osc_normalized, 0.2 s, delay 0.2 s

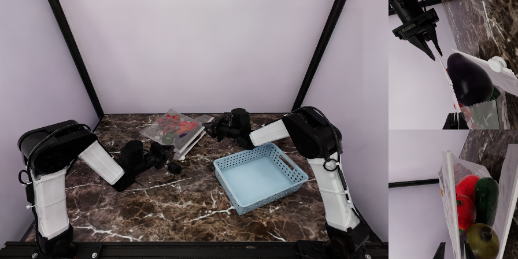R 494 -34 111, 55 80 -22, -15 -17 -97, 18. L 365 109 100, 73 -65 -18, 0 27 -96, 0. Camera -180 8 658, 77 1 -64, 0 -100 -1

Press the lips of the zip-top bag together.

[0.001, 0.003, -0.003, 0.000, 0.000, 0.000, 0.63, -0.049, 0.033, -0.018, 0.010, 0.018, -0.002, 1.00]
